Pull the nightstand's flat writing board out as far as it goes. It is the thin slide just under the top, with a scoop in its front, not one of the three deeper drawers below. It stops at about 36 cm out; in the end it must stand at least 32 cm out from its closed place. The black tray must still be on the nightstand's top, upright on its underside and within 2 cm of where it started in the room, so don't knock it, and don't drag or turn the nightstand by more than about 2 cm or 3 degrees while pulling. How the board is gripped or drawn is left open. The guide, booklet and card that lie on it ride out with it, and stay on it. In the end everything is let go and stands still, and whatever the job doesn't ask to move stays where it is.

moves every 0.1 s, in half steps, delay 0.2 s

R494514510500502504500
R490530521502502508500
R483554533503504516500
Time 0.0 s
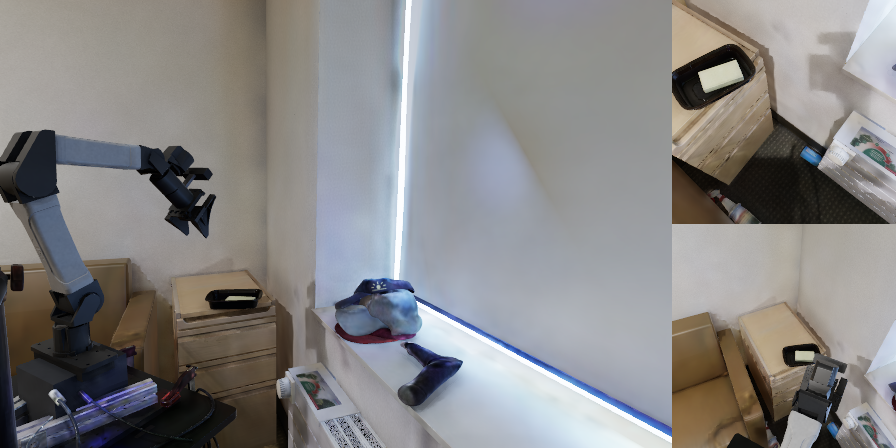C507 R400543507533569564589500454075

R475582544501506524500
R469598542495506527500
R465612542494506532492
R461608544498508532492
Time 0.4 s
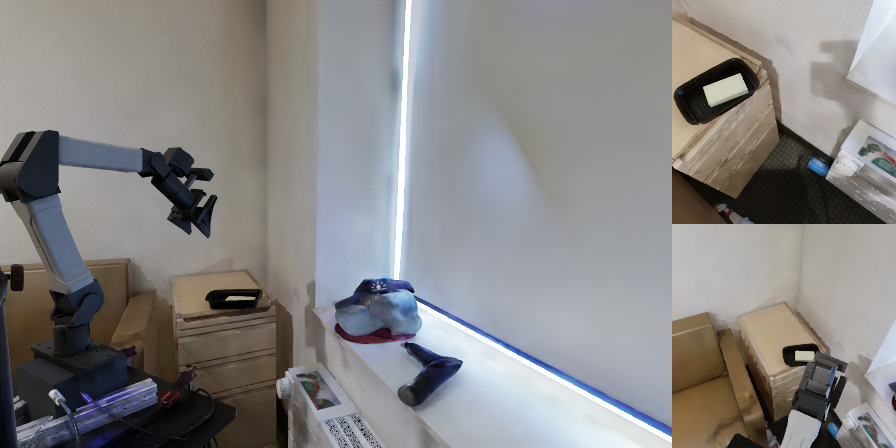C507 R399545511532567567588505453075

R459608547501508533500
R464590536500506527500
R464590536498506528500
R463592538501506529500
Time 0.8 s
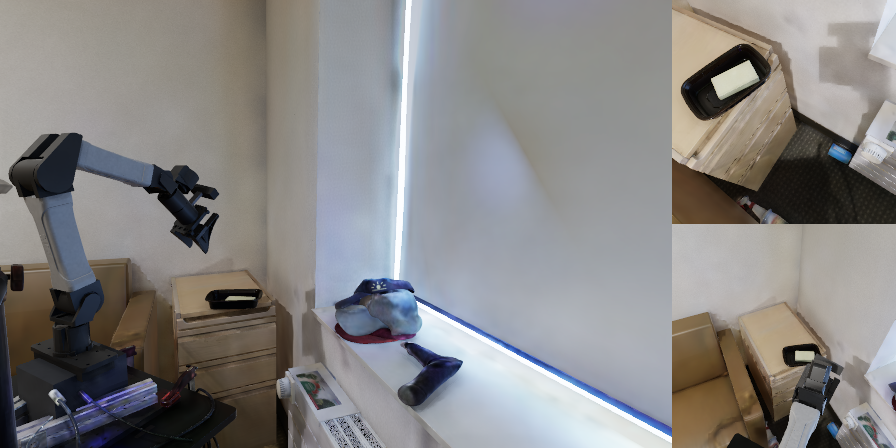C507 R396557518527570566585515450067

R459606544500506531500
R460598528496504529500
R460598527496504529493
R460594531499506530493
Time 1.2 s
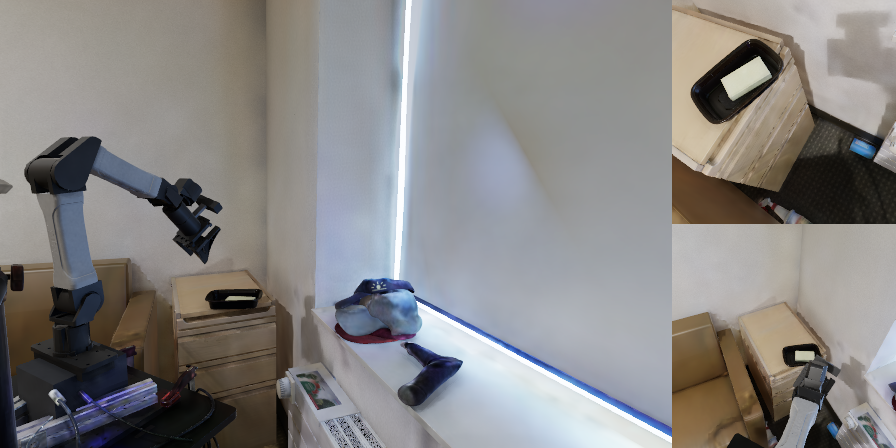C507 R393566525522570567582524448066

R455604540500506531500
R459594525496504529500
R457596521496504529500
R457594526499506530500
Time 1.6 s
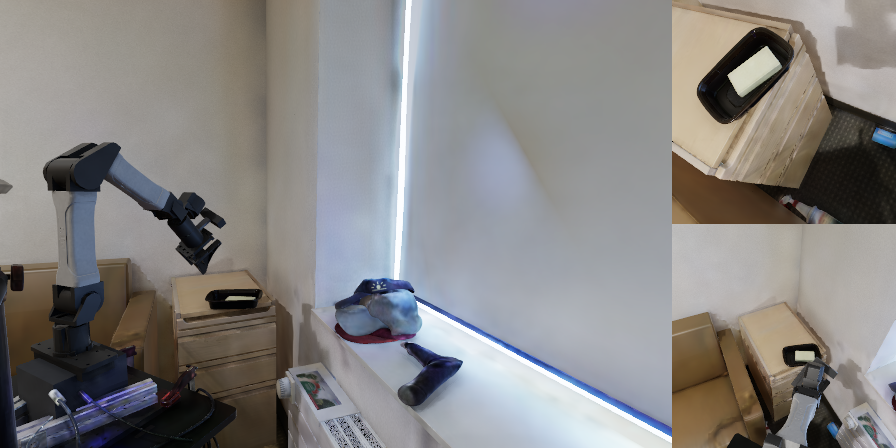C507 R390575531517571568577533446060

R453604532500506531500
R455596518496504529500
R456596515496504529493
R455592522499506530493
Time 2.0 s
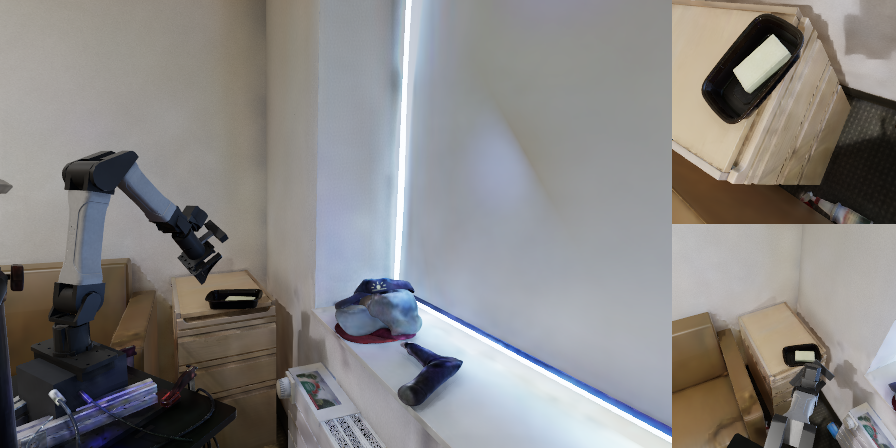C507 R387585538512571570572542445059

R452602530498506532500
R457588517495504527500
R457582521498504528500
R460574533502506528500
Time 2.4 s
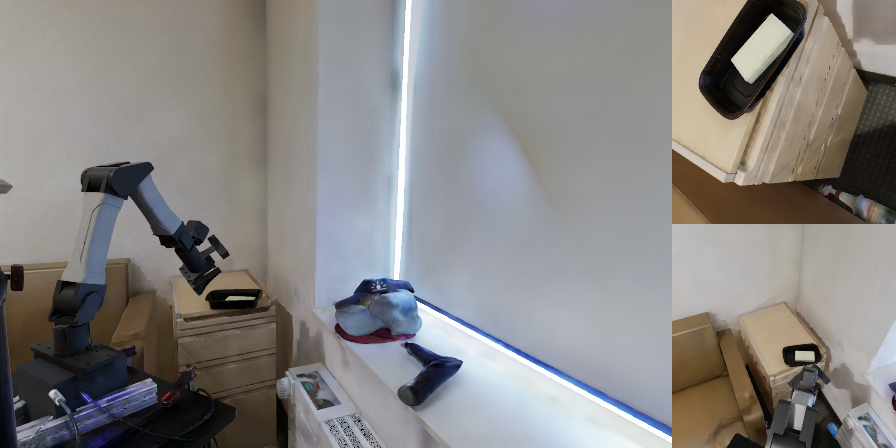C507 R383596543507571570565549443053

R458584545504506531500
R462570532502504526500
R461566535502504526500
R460562542504506527500
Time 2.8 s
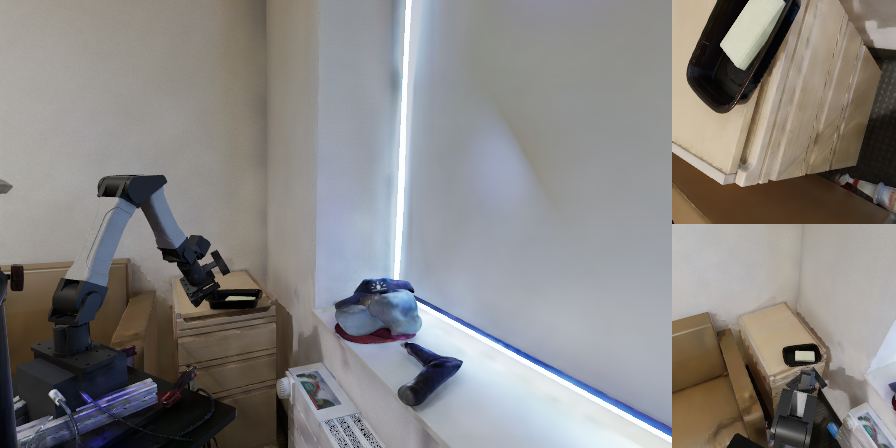C507 R379607547502571570558556441052

R459574553506506530500
R462568532502504526500
R461574526500504527500
R460572533501504529500
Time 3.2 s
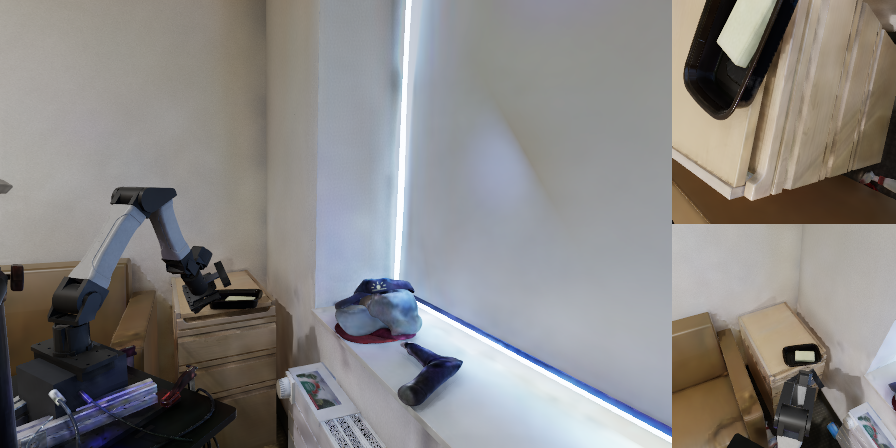C507 R376615555497569573551564442052

R459578544503506530500
R460568528499504525500
R462564519498502523500
R466556517498502523500
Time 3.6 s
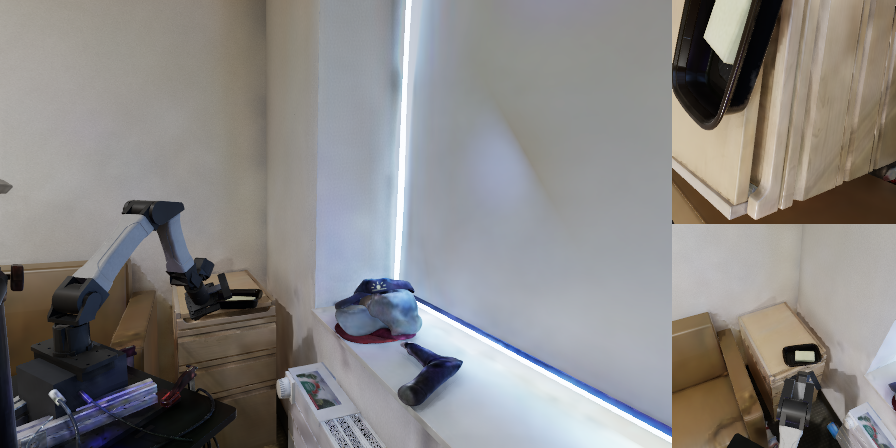C507 R374624562493566575542570442052

R469554519499502521500
R470556511496502520500
R470554502494500519500
R470552497493500517500
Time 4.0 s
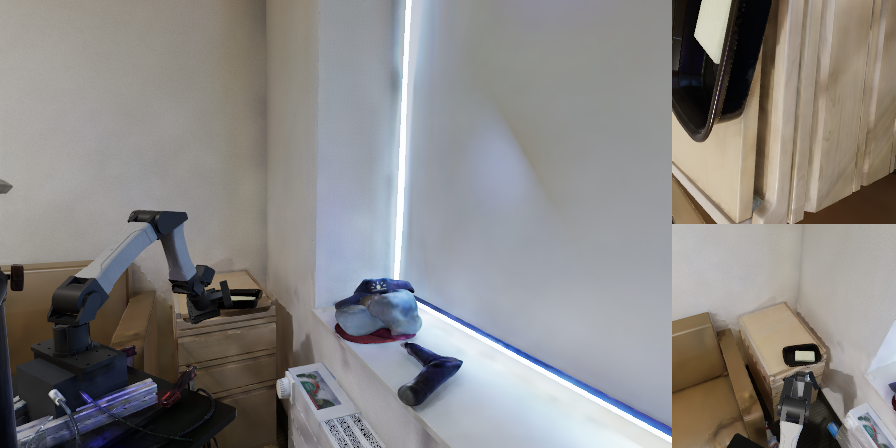C507 R372629568490563577536574443052

R473550495492500515500
R474548493492500515500
R472550494492500515500
R473550491491500513500
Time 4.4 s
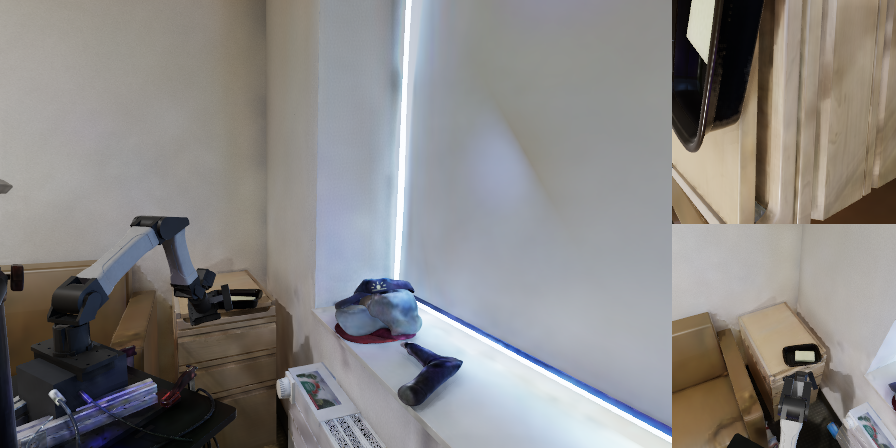C507 R371631571488562578532576444052

R473550486491498513500
R473546482492498511500
R476544478491498509500
R476542478491498509500
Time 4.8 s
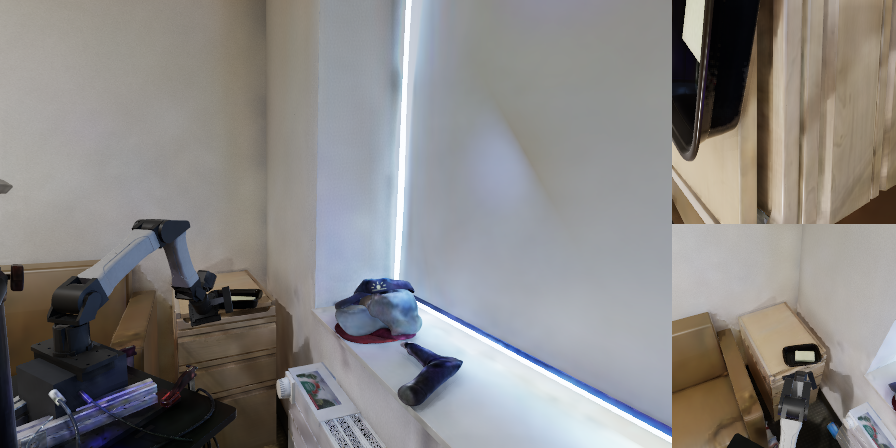C507 R370632573487561578530577444052

R478542477491498509500
R478542477490498507500
R480538478490498507500
R486524485494498505500
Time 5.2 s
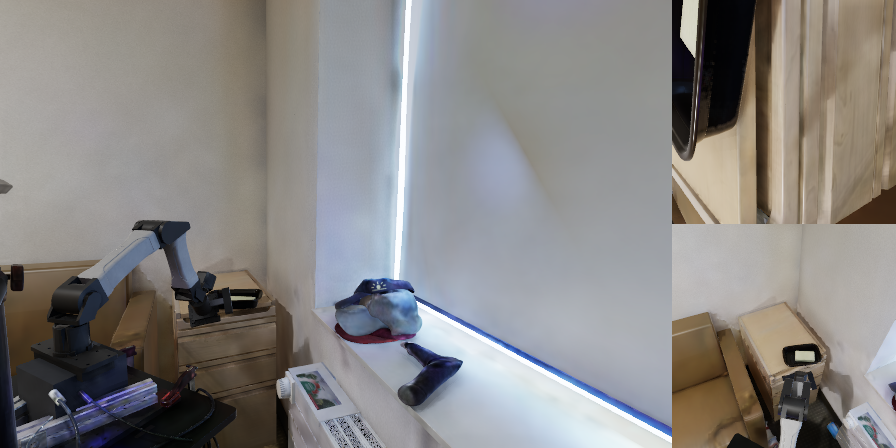C507 R369634573487561578529578444052

R494510492
R500502496
hold
R503500496
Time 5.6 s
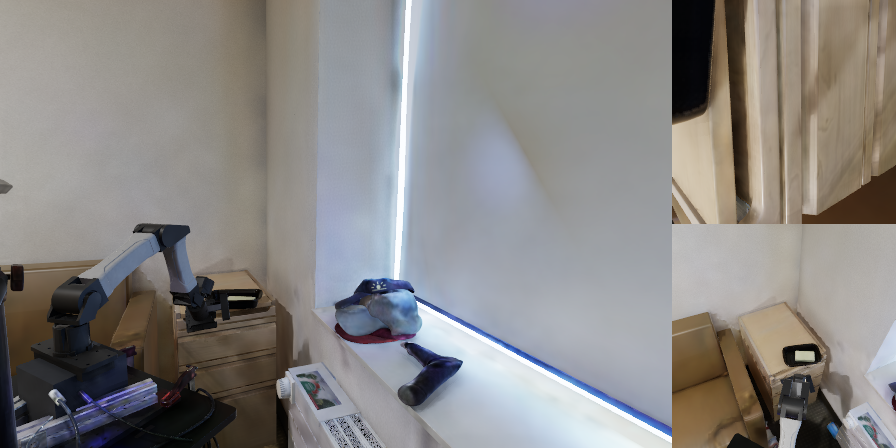C507 R367637571484563576527577442052

R503502496
R503502496
R503502496
hold
R503502496
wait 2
R496510515
R492520533497498499500
R490532543
R483540542
R477540531
R475542526493500499500
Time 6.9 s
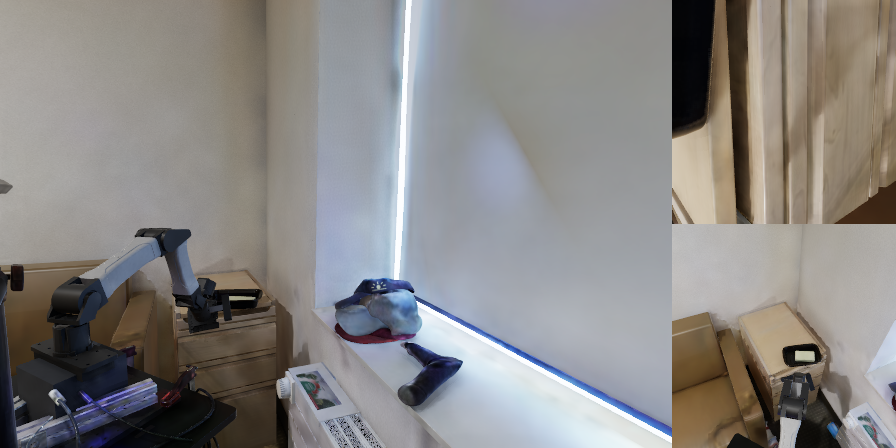C507 R367640576484562577528578444052

R480536523493502499500
R486528527495502498500
R493520526495504498500
R495516527495504498500
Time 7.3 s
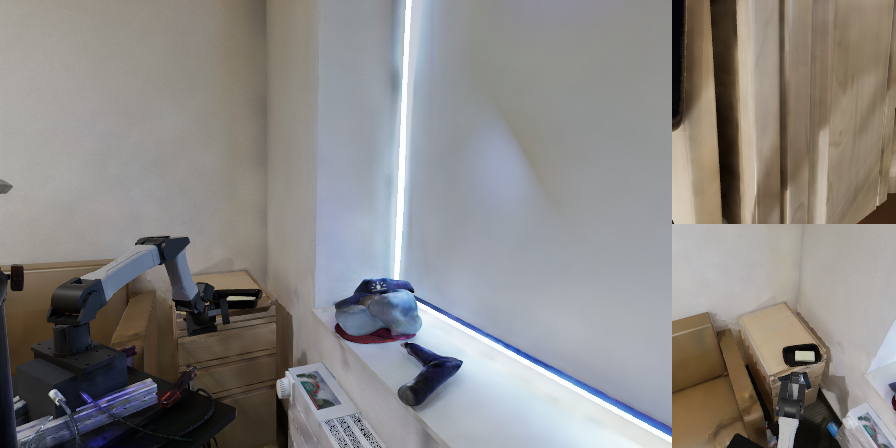C507 R363645580481562576528578444052

R492518520493504499500
R490520516492504497500
R491520509492504497500
R493518508492506497500
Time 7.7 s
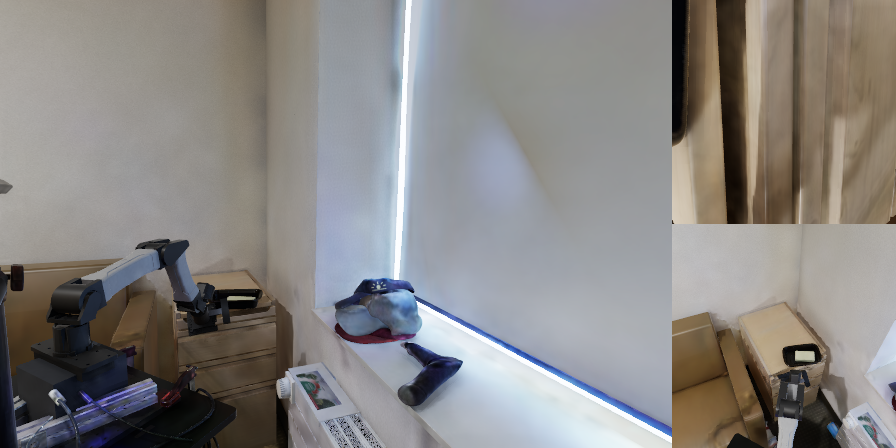C507 R362646584481561577528579445052

R500512504494506496495
R506508499494506496495
R508506494494506496491
R510506488493506495491
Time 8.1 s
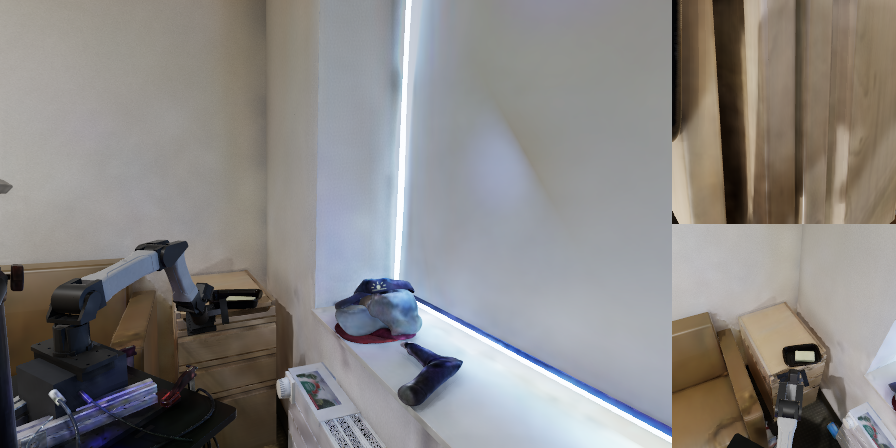C507 R361646584480561577528579445048

R511502486493506495491
R512500483491506495491
R511504486492506493491
R510506488492504493491
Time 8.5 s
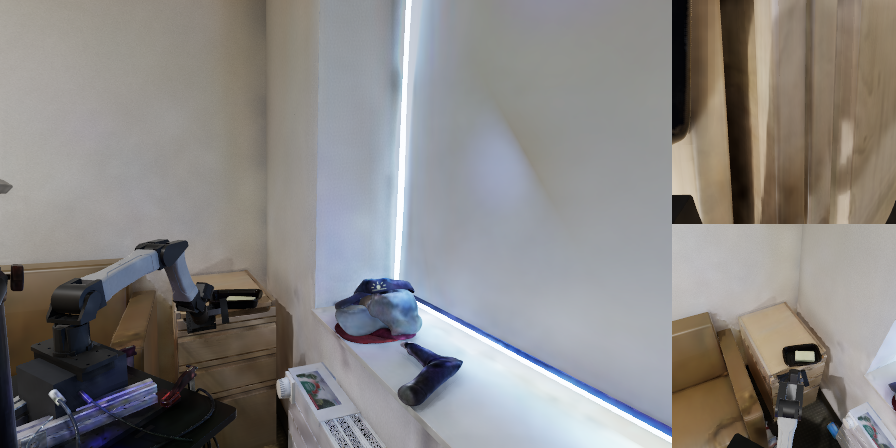C507 R361645584479560577527579445036

R510508488490504494491
R509510491489504492491
R509510491489506492491
R509512491489506492495
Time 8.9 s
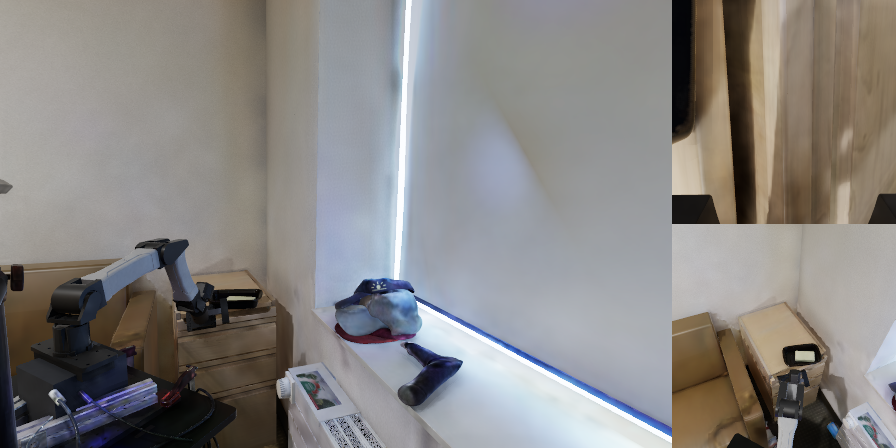C507 R361644584479559578526580446029

R509512491489506492495
R509512491489506492495
R509512491490504494506
R509512491493504495500
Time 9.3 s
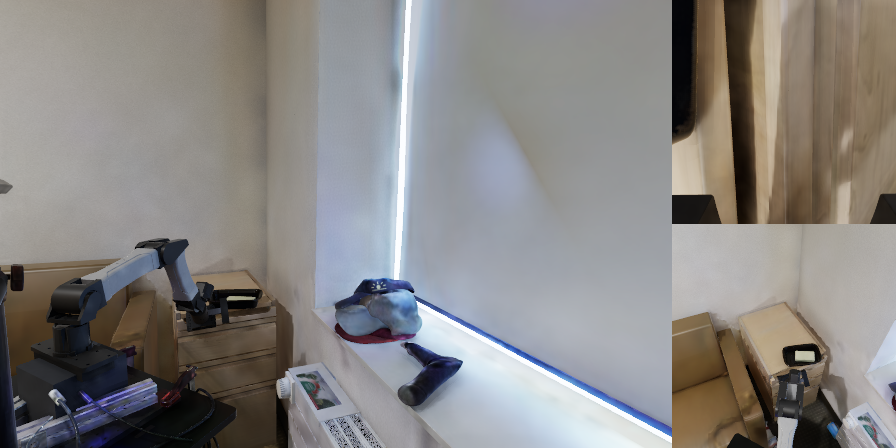C507 R361644584480560577526579445028

R509512491494502496500
R507510492
R505510491
R502510490
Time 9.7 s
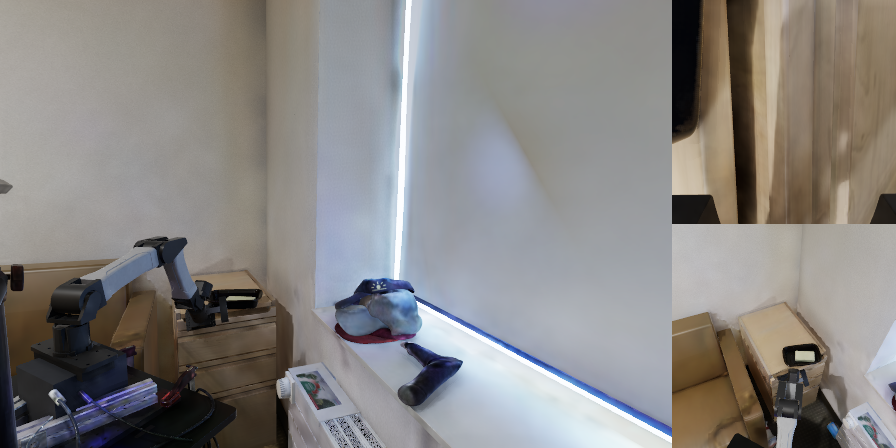C507 R361644584482562576528578444029

R500512491
R500510491
R500510491
R500510491
R500510491
R499510494
R499510494
R499510494
R499510494
R499510494
R499508494
R499508494
R499508494
R499508494
R499508494
R500508496
R500506496
R500506496
R498506496
R498506496
R498506496
R498506496
R498506496
R498506496
R500506496
R500506496
R505506487500500500490
R508508476
R519510453
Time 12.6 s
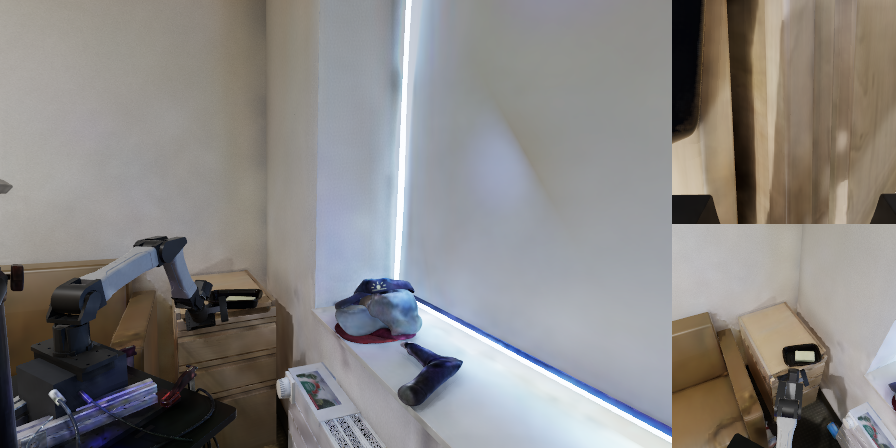C507 R361644583482562576528577443029

R528508439
R537506426
R541506420
R536508429
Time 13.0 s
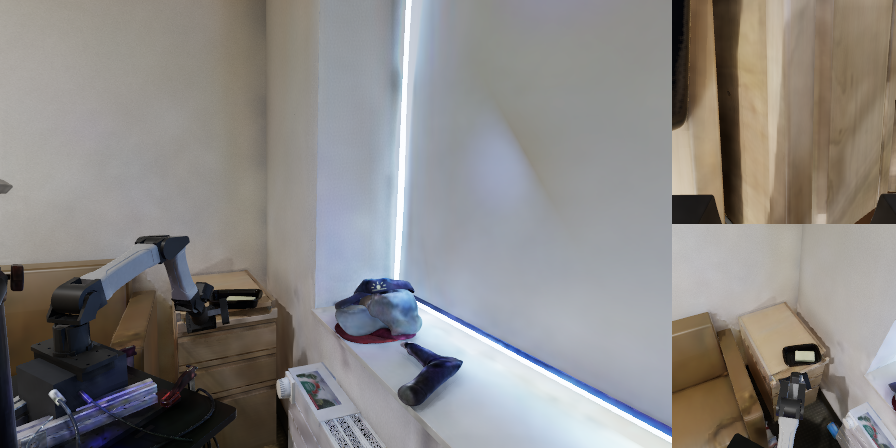C507 R364644577482561577528578444028

R534508430
R535508431499502498490
R537508426
R529506450
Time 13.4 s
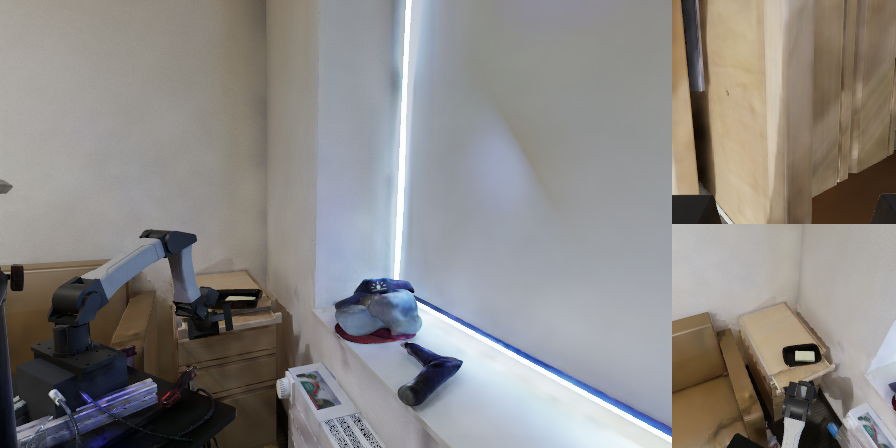C507 R371644564480562576527578444028

R529506450499500498490
R531508445497498499490
R539508434
R529506450
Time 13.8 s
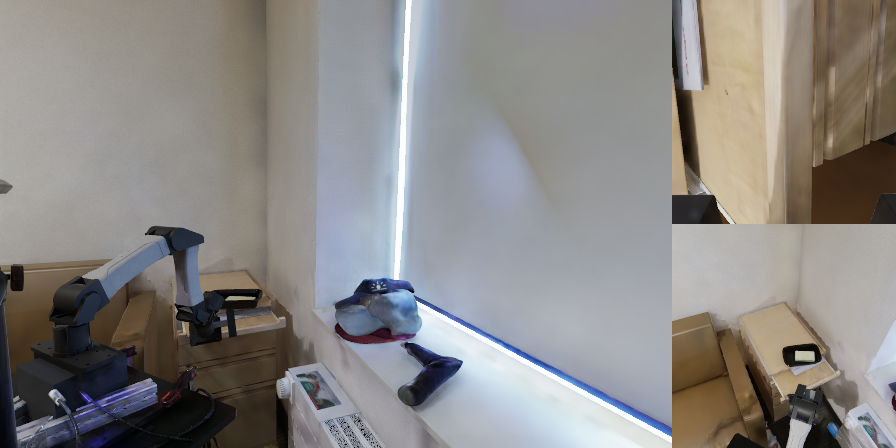C507 R376644554478561576527579444027

R532506447498498496490
R533506446498498496490
R542508435497498495490
R532506451497498495490
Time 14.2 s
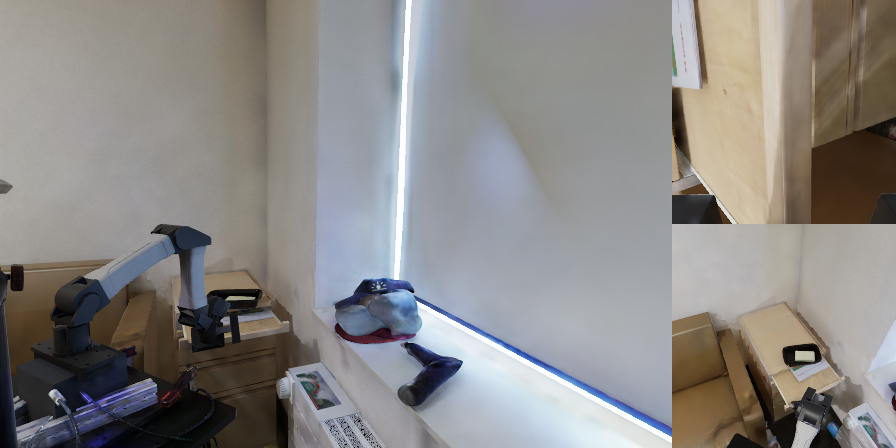C507 R381644543475561575526579444027

R533508448497498495490
R536508447496498493490
R543508439496498491490
R531508454496498491490
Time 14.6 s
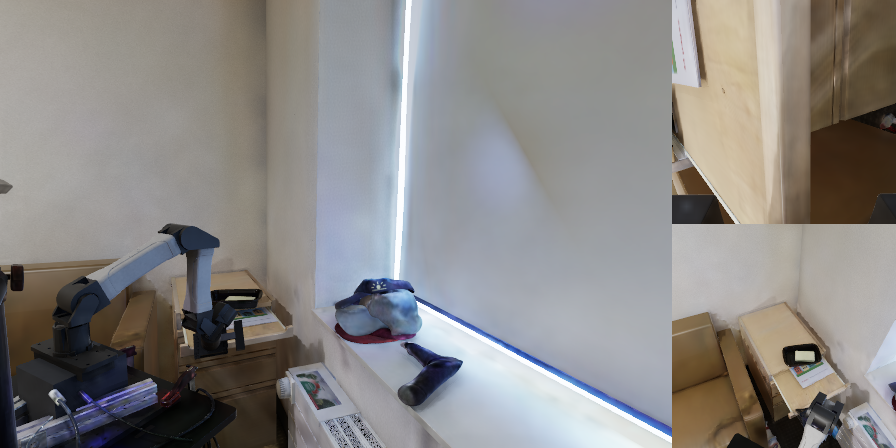C507 R386644533471560575524580445027

R533508450496496491490
R539508447496496491490
R540508449493496490490
R539510443493496490490
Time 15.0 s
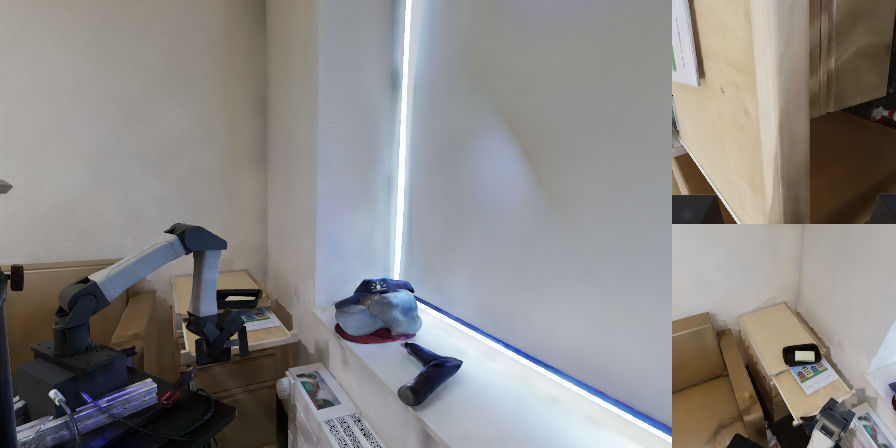C507 R391644523468559574524581446026

R541510438493496490490
R540510445493496490490
R536510451490496489490
R532510464490496489490
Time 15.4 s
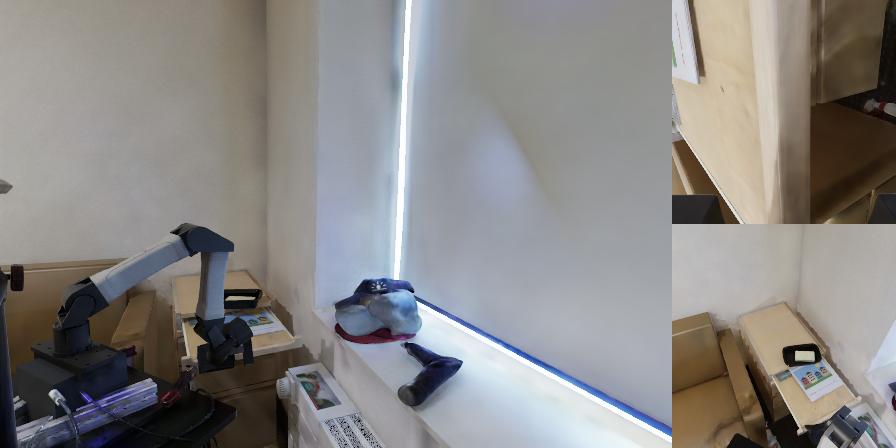C507 R396644512466558574523581447026

R530510474490498489490
R526510481489498487490
R526512481489500487490
R525512479488502490490
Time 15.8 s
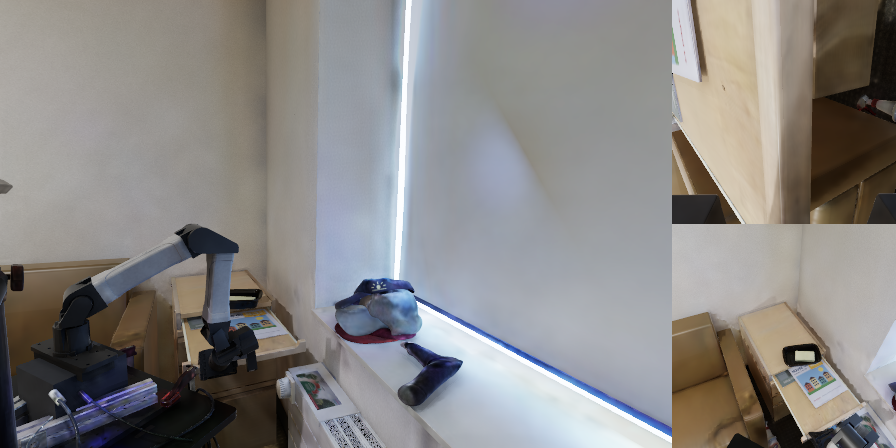C507 R399644505464557574524582448025

R526512476488504490490
R525510474488504490540
R526508472488504490540
R531500478490506489540
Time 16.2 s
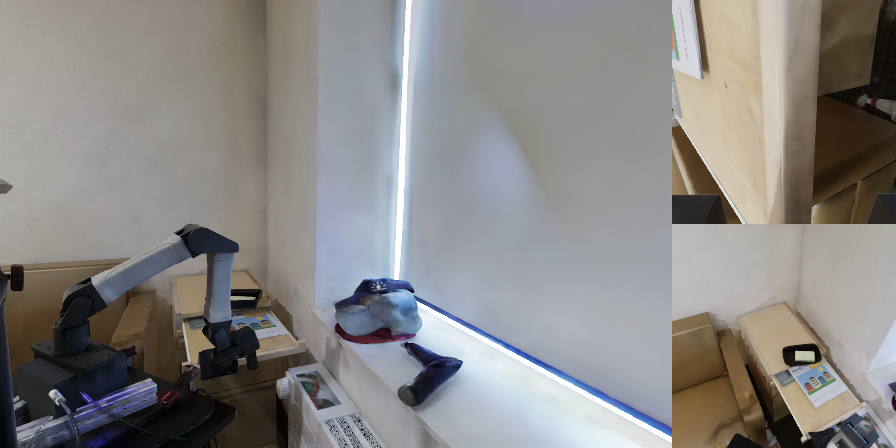C507 R399644504463558573526582448030

R545486509501504484518
R543464524508502485500
R544446525511502486500
R544420521511502486500
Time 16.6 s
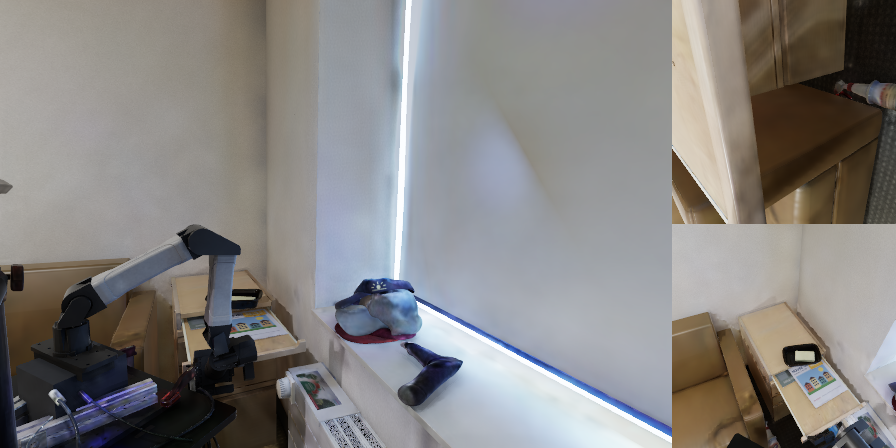C507 R399647496463564568524577440075

R541394520512502488500
R540380523513504491500
R538378528514504493500
R560408544519504484500
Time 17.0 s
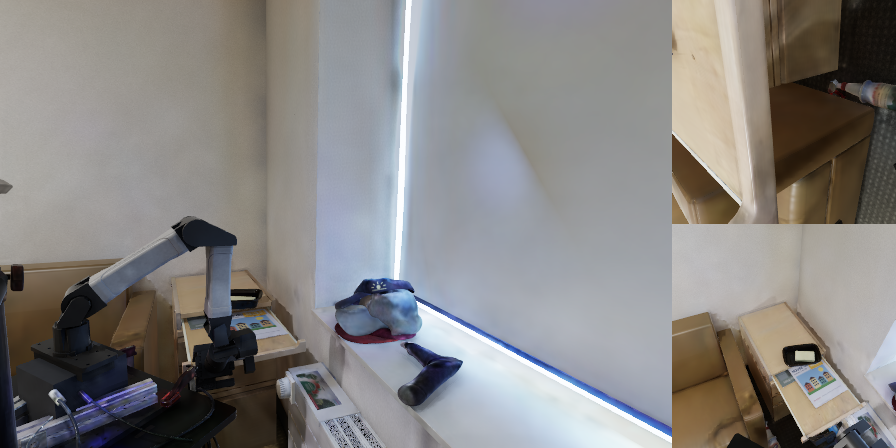C507 R398641493463566565525574438074

R580434559525506474500
R583452564526506472500
R583460564526508472500
R585462568527508469500
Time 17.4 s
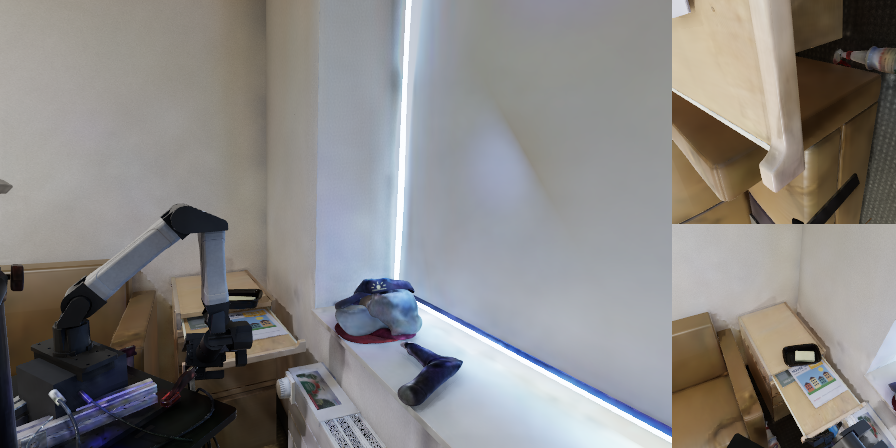C507 R394632489456566561520573435074

R588462570529508468500
R586464567529508468500
R577472560526508472500
R562484550521506474500
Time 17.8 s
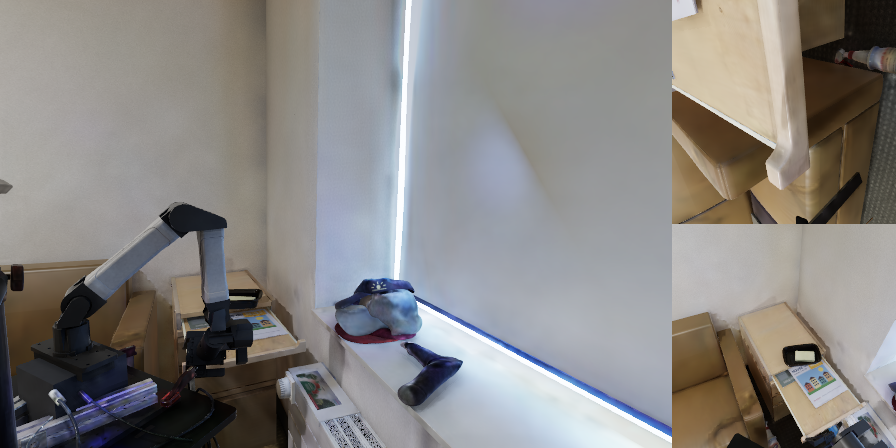C507 R395630490457565562521574436074

R543496532514504482500
R528504520509502487500
R521506512507502488500
R515506508505500488500
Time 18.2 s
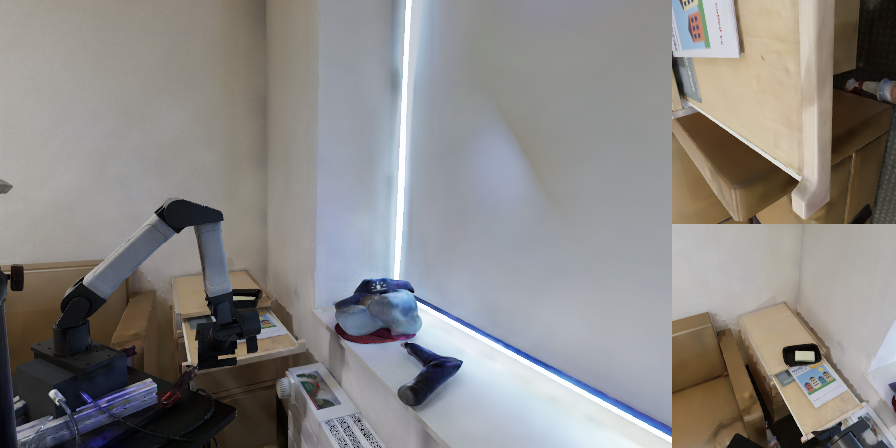C507 R402627495464563568524577441074

R509506505503500492500
R502504499
R498504496
R496504495
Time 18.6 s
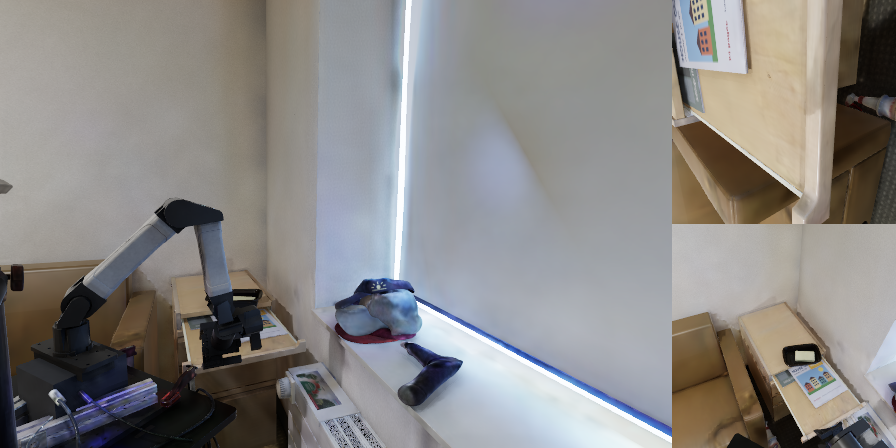C507 R405627497468563571527578443074

R493504495
R493504495
R495504494
R495504494
R493504495
R494504496
R496502495
hold
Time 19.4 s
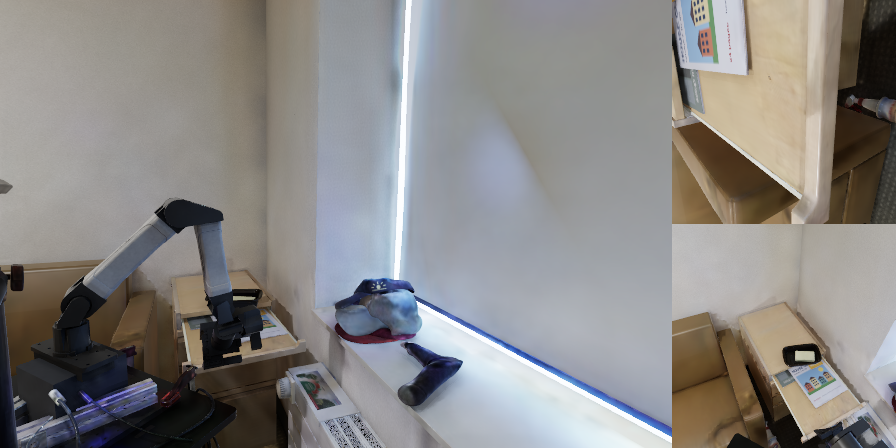C507 R405627497468563571527578443074

hold
hold
hold
hold
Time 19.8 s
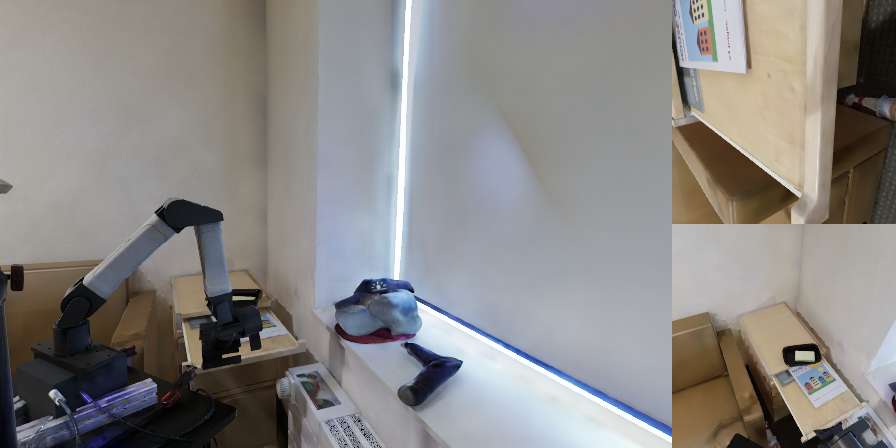C507 R404627497468563571527578443074

hold
hold
hold
hold
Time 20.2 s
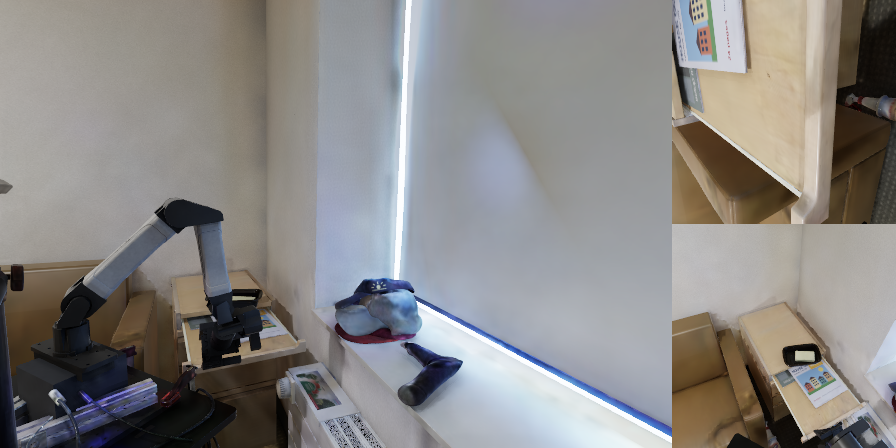C507 R404627497468563570527578443074

hold
hold
hold
hold
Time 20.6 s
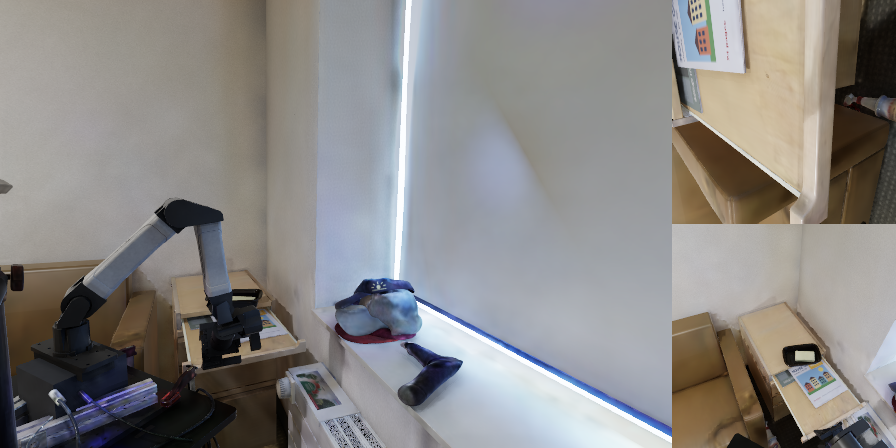C507 R404627497468563570527577443074

done
